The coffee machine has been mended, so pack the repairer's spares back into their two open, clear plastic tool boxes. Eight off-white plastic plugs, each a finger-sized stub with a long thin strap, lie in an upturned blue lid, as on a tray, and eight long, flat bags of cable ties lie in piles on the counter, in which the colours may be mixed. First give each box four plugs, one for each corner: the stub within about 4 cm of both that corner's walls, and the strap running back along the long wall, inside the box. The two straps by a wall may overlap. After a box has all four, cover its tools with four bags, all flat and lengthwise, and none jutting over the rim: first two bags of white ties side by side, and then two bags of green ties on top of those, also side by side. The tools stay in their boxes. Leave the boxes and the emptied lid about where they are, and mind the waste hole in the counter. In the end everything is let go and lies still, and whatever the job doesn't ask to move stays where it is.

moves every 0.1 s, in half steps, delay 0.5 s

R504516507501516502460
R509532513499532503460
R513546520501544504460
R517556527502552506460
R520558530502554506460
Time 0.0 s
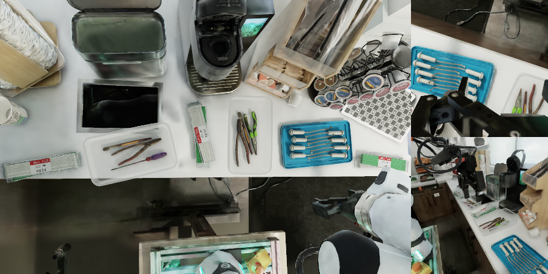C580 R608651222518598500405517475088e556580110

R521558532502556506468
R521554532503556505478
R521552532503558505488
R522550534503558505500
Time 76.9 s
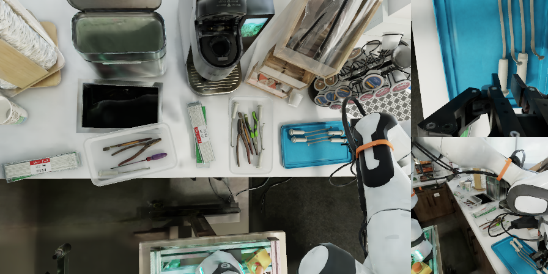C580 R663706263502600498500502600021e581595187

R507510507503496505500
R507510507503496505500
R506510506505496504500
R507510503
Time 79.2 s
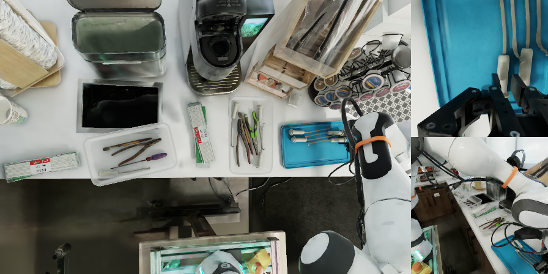C580 R666715264500600500498500600021e585600191

R498516497
R498510497
R498506497
R498504497
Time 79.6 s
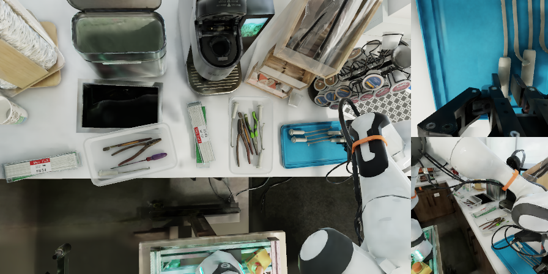C580 R666717264500600500498500600021e585602192

R498502497
R498502497
R498502497500500500479
R498500497500500500479
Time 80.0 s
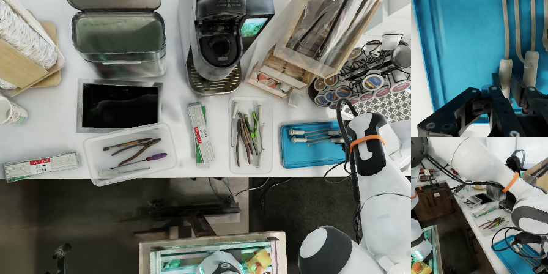C580 R666719264500600500498500600021e586602193

R498498497500500500483
R498498497500500500485
R498498497500500500485
R498498497500500500485
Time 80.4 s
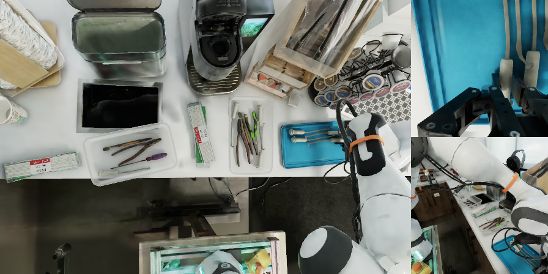C580 R666720264500600500498500600019e586602192

R498498497
R496498498
R497498499
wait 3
R497478499
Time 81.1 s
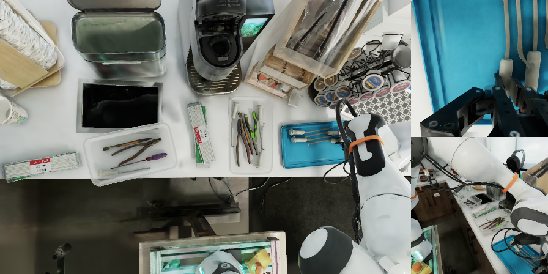C580 R666720264500600501498499600015e586602192

R497460499
R479424497
R461394492496498501490
R425388484491496501490
R395394478488498500490
R384428473488500500490
R384458468490500499490
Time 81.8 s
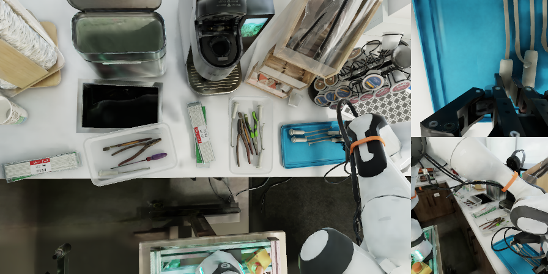C580 R666718264501600502498498600015e585601191

R396482465490502499490
R405494464489502498490
R410496468491502497490
R414496475492502495490
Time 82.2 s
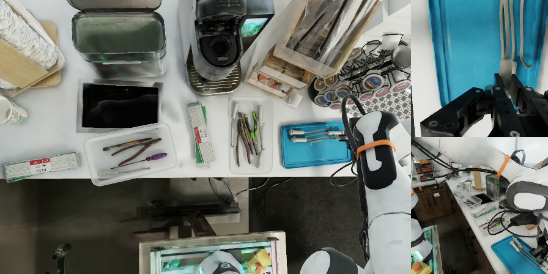C580 R657703265500600501494499600015e580593185

R415496479494502494490
R413494480496502493490
R414494482497502495490
R413494483497502495490
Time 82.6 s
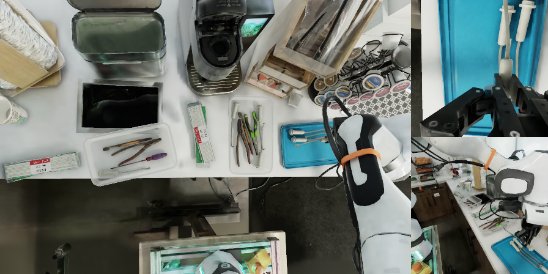C580 R639699263498600497492503600015e572586178

R413494483497502495490
R415494484497502495490
R414494485497502495490
R414494485497502495490
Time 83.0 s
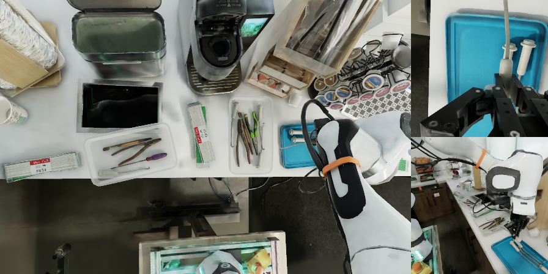C580 R625699260499600494490506599015e568583173

R417494487497504495490
R417494487497504495490
R416494488497502495490
R419494489496502493490
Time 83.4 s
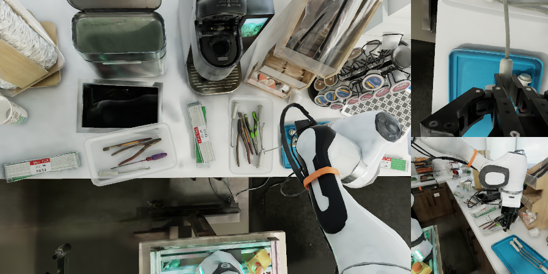C580 R611699258499600492488508599015e564580168

R416494488496502493490
R416494488496502493490
R417494487495502496490
R417494487495502496490
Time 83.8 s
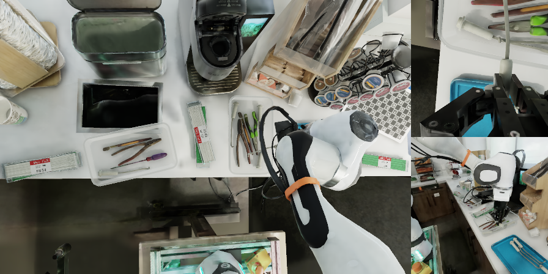C580 R596699256499600491486509599015e561578163

R416494485495504496490
R419492486494504494490
R416492485494504494490
R414492485492502495490
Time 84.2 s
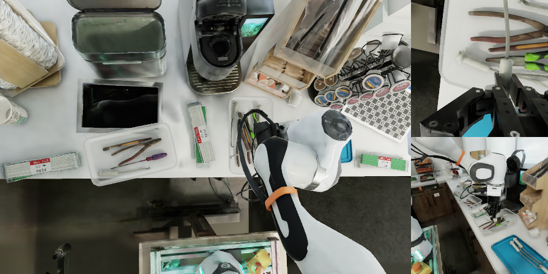C580 R580699255500599489484511598015e559577159

R416492485492502495490
R416492485492502495490
R415492486493504497490
R416492488493504497490
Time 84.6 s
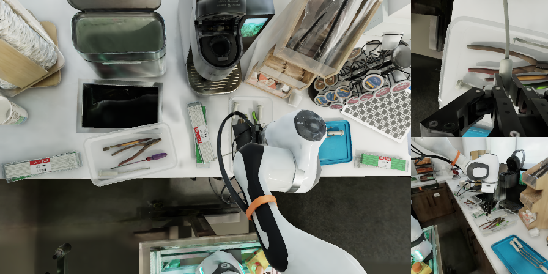C580 R568700254501599488483512598015e557576158

R413492487493504497490
R409492488492504498490
R409492488492504498490
R406492492492504498490
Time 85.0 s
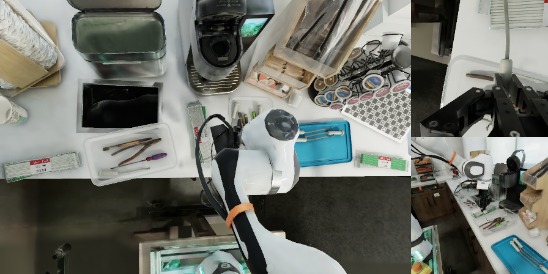C580 R554700252502599486480514597015e555576156

R406492495492504498490
R408492498492506498490
R405494500492506498490
R403496501492506498490
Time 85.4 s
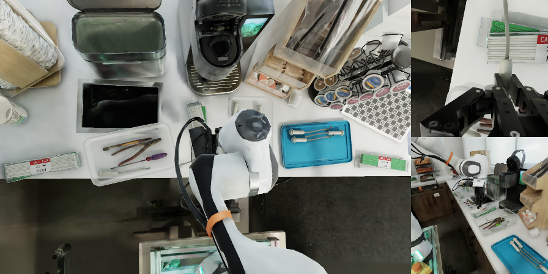C580 R541700250504599485478516596015e552576156

R402498504490504499490
R401500505489504498490
R401502505489504498490
R402502507489504498490
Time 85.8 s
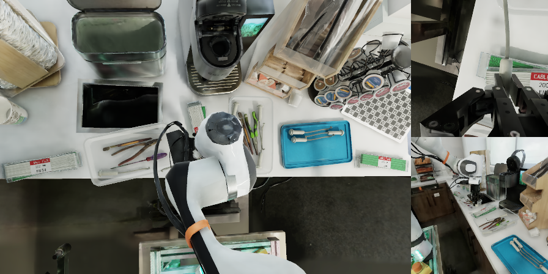C580 R527699247504599484477517596015e550576156

R402514504489504498490
R402526504489504498490
R414530504491506497490
R446544504492506498490
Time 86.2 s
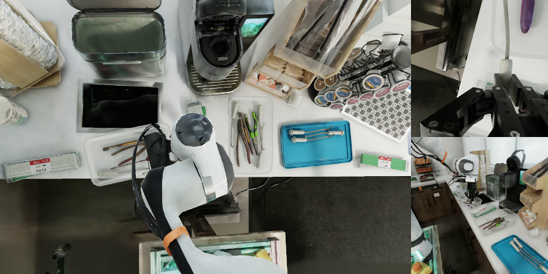C580 R513698245505598482475518595015e548576158

R472550509493508497490
R490554511494508499490
R495542515497508499490
R499538513497508499490
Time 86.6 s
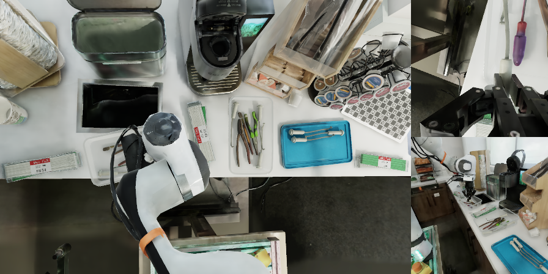C580 R500700243505598480474521594015e544578162

R503532512500508500490
R505530511500508500490
R507528510500508500490
R505522511499508498490
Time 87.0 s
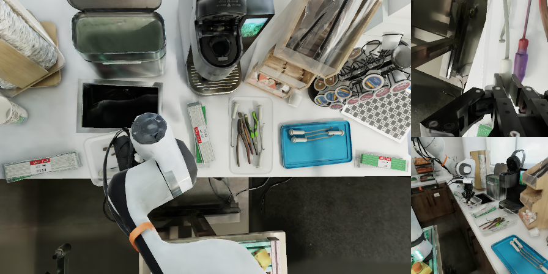C580 R496707241506597477473524593015e542579167

R503524512499506498490
R502524513499506498490
R502528513499506498490
R503528512499506498490
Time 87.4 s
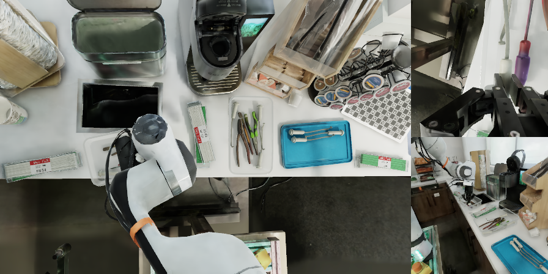C580 R496710241506597477474523594015e541580168

R503522512499506498490
R503518512499506498490
R503514512499506498490
R503512512499506498490
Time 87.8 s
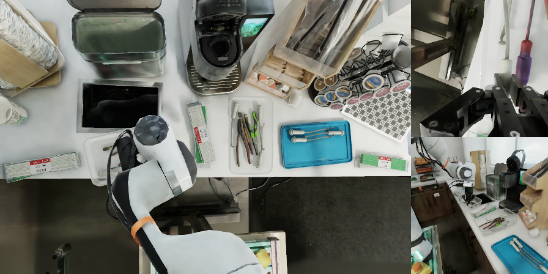C580 R496712241506597477474523594015e541580169

R503512512499506498490
R503512512499506498490
R500510512
R498506511
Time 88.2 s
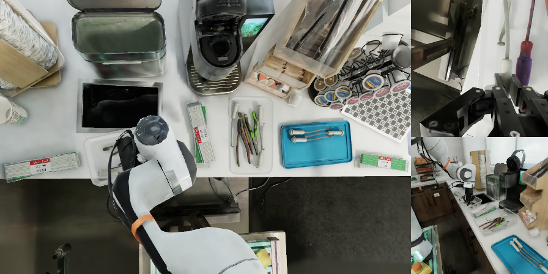C580 R496713241506597477474523594015e541581170

R494500509
R493498507
R493496504
R496496501
hold
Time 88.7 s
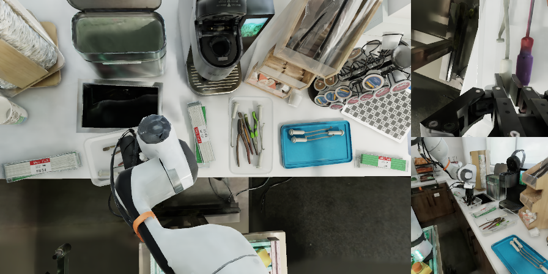C580 R497715241506597477476524594015e541581171

R503498498
R505498497
R505498497
R502498496
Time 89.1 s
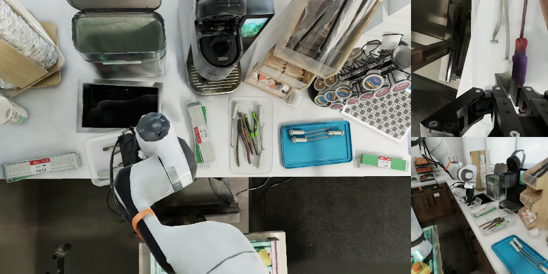C580 R496715243505597477477524594015e540582172

R502498496
R502498496
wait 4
R500498500500500500514
R500498500500500500507
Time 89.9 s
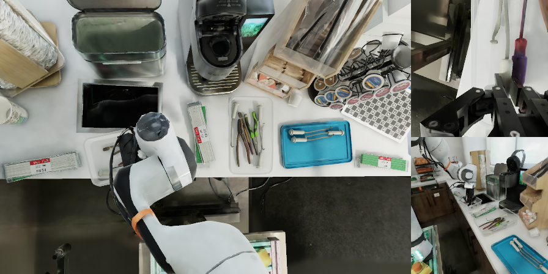C580 R496715243506597477477524594015e540582172

R500498500500500500507
hold
hold
hold
R506454501
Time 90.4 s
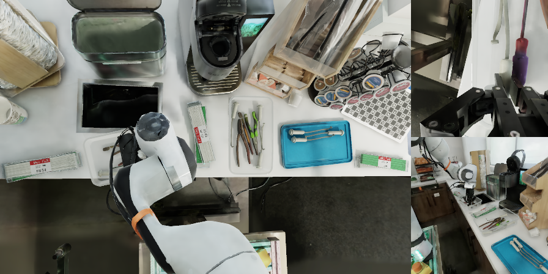C580 R496715243506597477477524594023e540582172

R510410501503500501500
R535400506507502503500
R562408507509504503500
R564440503509504503500
R579472501507504503500
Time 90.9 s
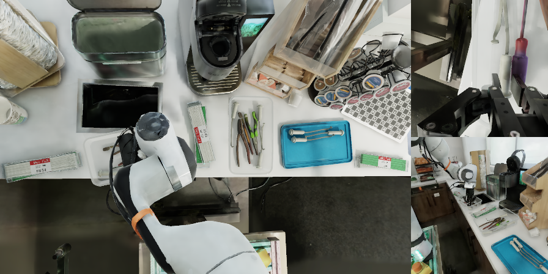C580 R496715243506597476477524594021e540581171

R585492499507502503500
R597504502508502502500
R603506507511502502500
R602508510514502503500
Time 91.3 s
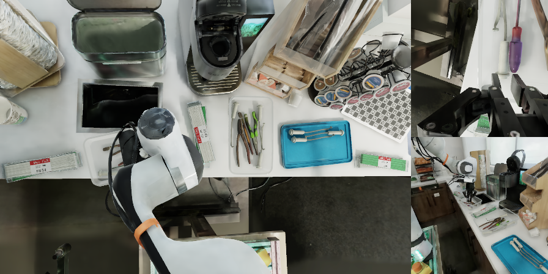C580 R500702245505598479478522595021e543579165

R602506510514502503500
R602506510514502503500
R600506511514502503500
R600506511516502502500
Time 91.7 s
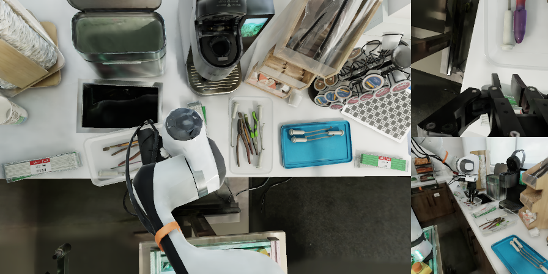C580 R512699246504598481481520596021e547577160

R600506511516500502500
R599506509516500502500
R599506509516502502500
R599506512516502502500
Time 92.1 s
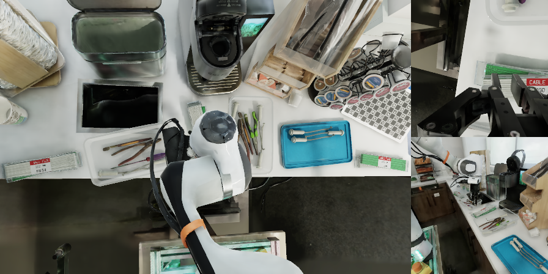C580 R528699248503599485484516597021e551576156

R599506512516502502500
R599506512516500502500
R599506512514500500500
R600506511514502500500
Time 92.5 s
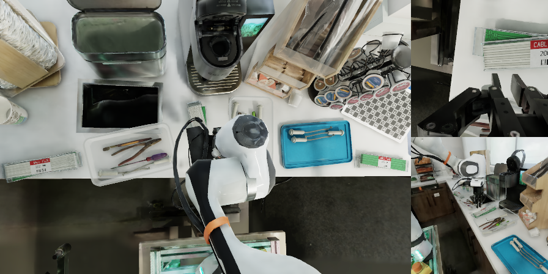C580 R541699250502599489486511598021e553575154

R599506512514502500500
R599506512514502500500
R599506512514502500500
R597508513514502500500
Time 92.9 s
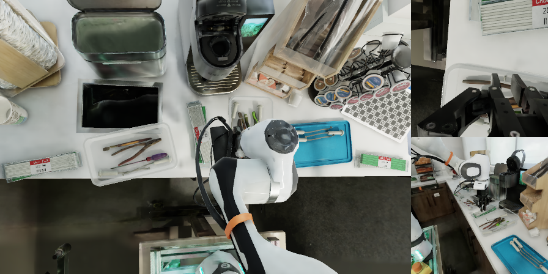C580 R556699253500600494488506599021e555575153

R596510516514502500500
R595512517513502501500
R596514519513502501500
R597514525513502501500
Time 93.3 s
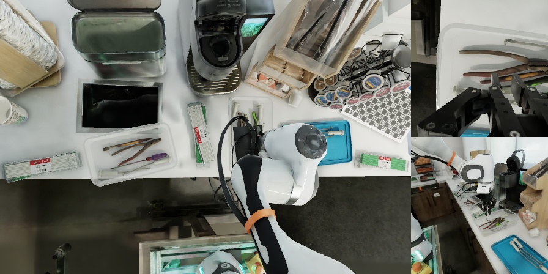C580 R570699255500600499491501600021e558575152

R600514528512502500500
R601514530512504500500
R603514530512504500500
R603518530512504500500
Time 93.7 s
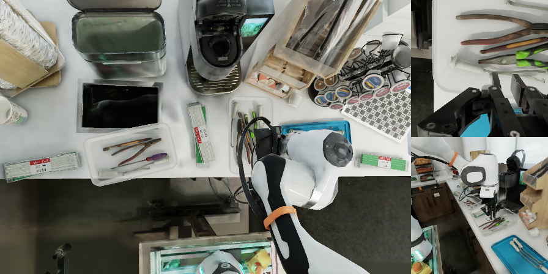C580 R586699256499600505493495600021e560575153

R605522529512504500500
R579520525509502496500
R572526522508502497500
R563528523508502497500
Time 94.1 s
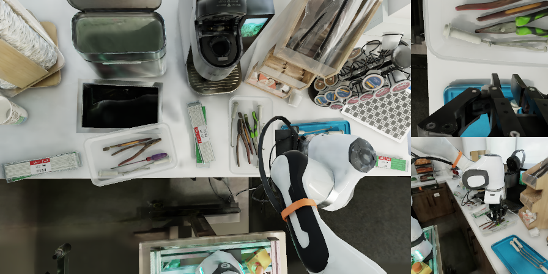C580 R598699257499600509495491599021e561576155

R563530523508502497500
R554526517508500497500
R549528516507500496500
R542528513505500497500
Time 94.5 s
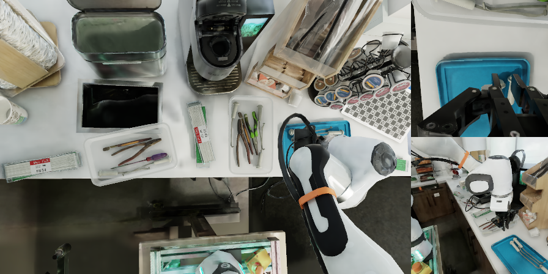C580 R611700259499599513498487599021e564577160

R538528514505502497500
R536526512505502497500
R535526510505502497500
R535524510505500497500
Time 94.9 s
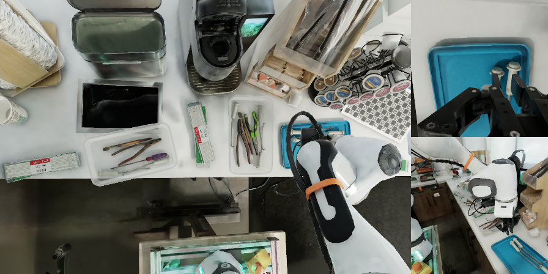C580 R618703261499599516499484599021e565579165

R534524509505500497500
R533524510505500497500
R527520509505500497500
R524516508505500497500
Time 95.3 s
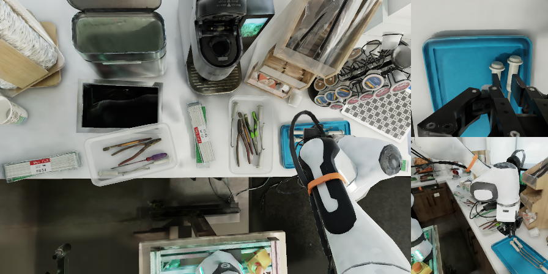C580 R620705262499599516499483599021e566580167

R520512509
R519510507
R516510506
R516510506
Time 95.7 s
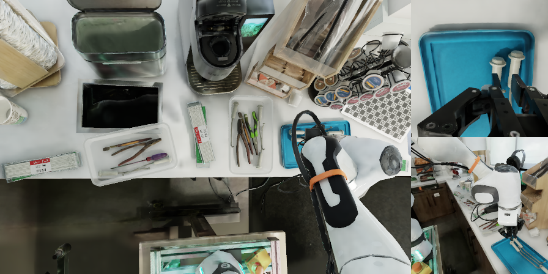C580 R622707262498598517500483598021e566581169

R515510505
R509508503
R502504503
hold
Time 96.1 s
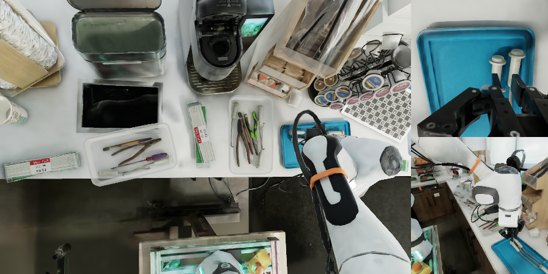C580 R623708263499598518500482598021e567581170

R497498502
hold
hold
hold
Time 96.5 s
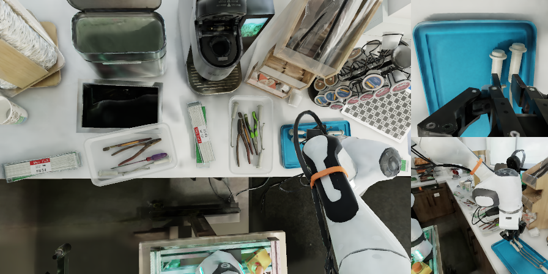C580 R625709263500598519499481598021e567582171

hold
R501514497
R502528499
R502538499
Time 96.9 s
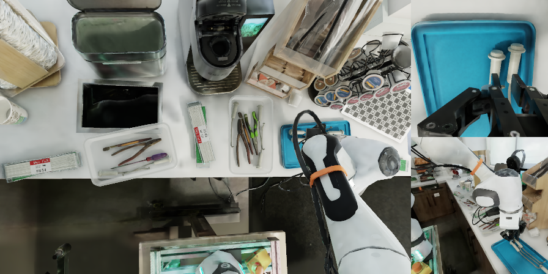C580 R625709263500598519499481598021e567582172

R502534496
R502532496
R501528497
R502524499
R502522499
R502522499
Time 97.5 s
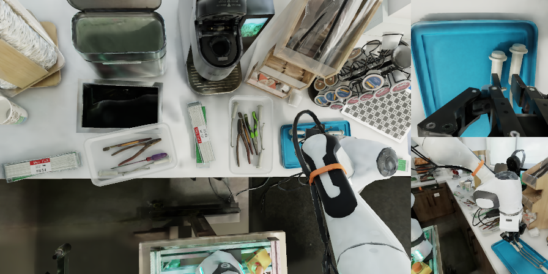C580 R625712263499598520500480598021e567582173

R502522499
R500520500
R500516500
R500510500
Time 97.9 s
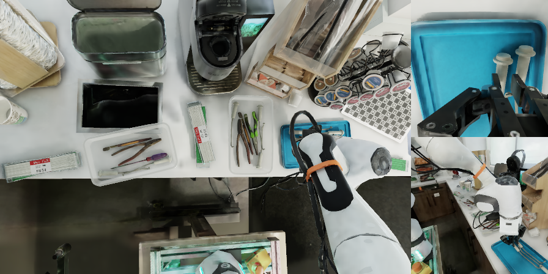C580 R626716263500598520500480598021e568584176

R502506499
hold
hold
hold
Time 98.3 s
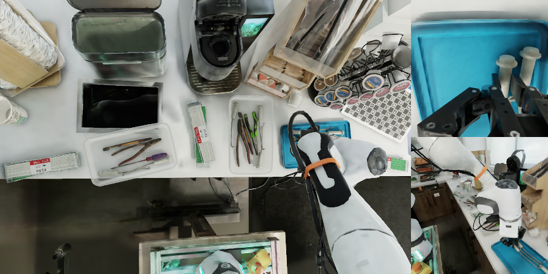C580 R625718263500598519500481598021e568585177

R500502500499498498479
R500502500500498500479
R500500500500498500483
R500500500500500500486
